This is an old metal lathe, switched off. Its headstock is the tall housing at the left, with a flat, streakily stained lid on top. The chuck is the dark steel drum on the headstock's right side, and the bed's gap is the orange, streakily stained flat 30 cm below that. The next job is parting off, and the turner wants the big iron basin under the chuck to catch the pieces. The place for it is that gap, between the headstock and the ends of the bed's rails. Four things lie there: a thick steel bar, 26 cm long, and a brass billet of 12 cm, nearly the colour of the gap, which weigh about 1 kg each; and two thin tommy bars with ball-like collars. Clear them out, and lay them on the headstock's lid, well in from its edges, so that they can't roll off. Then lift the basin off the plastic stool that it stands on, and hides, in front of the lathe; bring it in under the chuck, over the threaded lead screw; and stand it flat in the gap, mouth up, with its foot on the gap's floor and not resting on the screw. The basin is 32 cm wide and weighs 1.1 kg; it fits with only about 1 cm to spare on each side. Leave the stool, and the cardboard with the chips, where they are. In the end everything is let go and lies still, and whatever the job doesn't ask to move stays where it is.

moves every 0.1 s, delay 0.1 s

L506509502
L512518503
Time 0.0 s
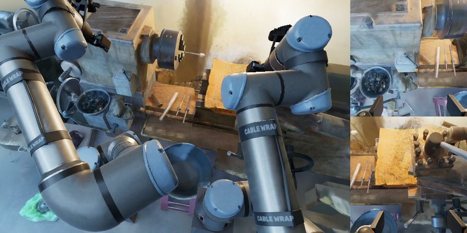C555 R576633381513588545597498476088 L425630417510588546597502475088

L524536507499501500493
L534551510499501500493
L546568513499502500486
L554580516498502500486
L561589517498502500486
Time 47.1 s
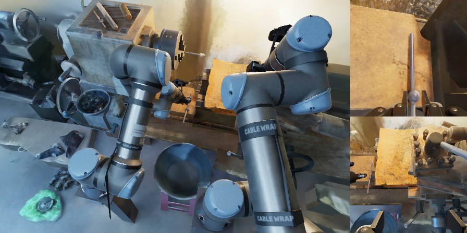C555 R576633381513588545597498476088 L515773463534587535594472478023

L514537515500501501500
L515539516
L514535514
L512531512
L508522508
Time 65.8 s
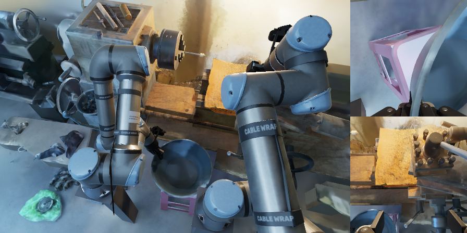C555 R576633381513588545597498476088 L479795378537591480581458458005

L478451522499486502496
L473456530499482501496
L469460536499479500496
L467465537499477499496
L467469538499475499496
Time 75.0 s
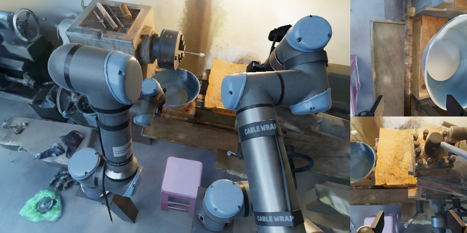C555 R576633381513588545597498476088 L482733428512591539519459589087

L499496496
L499498498
hold
hold
hold
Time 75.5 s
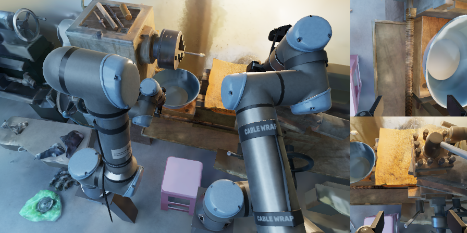C555 R576633381513588545597498476088 L481731426512591539519459589088

hold
hold
hold
hold
hold
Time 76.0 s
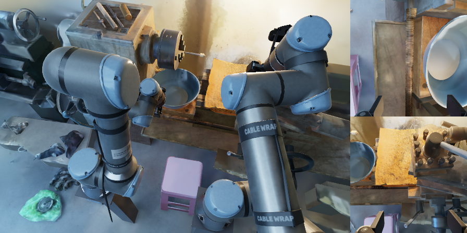C555 R576633381513588545597498476088 L481731426512591539519459589088

hold
hold
hold
hold
hold
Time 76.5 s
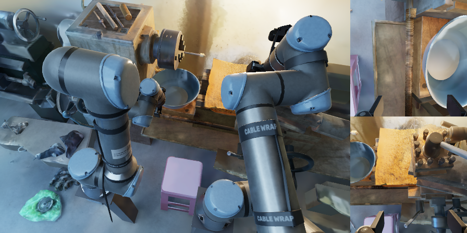C555 R576633381513588545597498476088 L481731426512591539519459589088

hold
hold
hold
hold
hold
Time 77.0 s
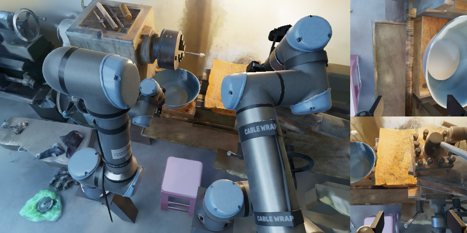C555 R576633381513588545597498476088 L481731426512591539519459589088

done
